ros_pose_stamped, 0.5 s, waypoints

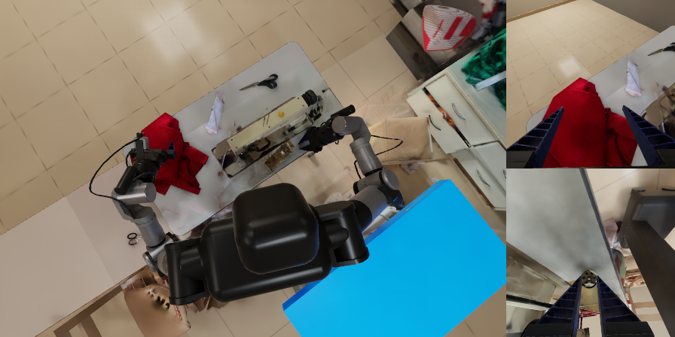R 319 -292 18, 0 44 -90, -100 0 0, 25. L 436 329 207, 78 -19 -60, -25 -97 -2, 103. Camera 145 2 1131, 10 -3 -99, -22 -98 1
right_pose: {position: {x: 0.3192, y: -0.2916, z: 0.0181}, orientation: {x: -0.688, y: 0.690, z: 0.159, w: 0.160}}
right_gripper: {position: 0.0255}
left_pose: {position: {x: 0.4356, y: 0.3290, z: 0.2072}, orientation: {x: 0.887, y: -0.116, z: 0.444, w: 0.047}}
left_gripper: {position: 0.1034}

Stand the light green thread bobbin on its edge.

right_pose: {position: {x: 0.3190, y: -0.2916, z: 0.0244}, orientation: {x: -0.688, y: 0.690, z: 0.159, w: 0.160}}
right_gripper: {position: 0.0405}
